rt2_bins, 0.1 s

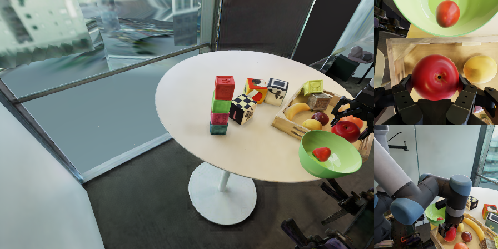R 366 -190 73, -1 7 -100, 98 20 1, 67. Camera 334 467 507, 57 -39 -72, -57 -82 0

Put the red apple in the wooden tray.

0 128 128 128 128 128 128 0
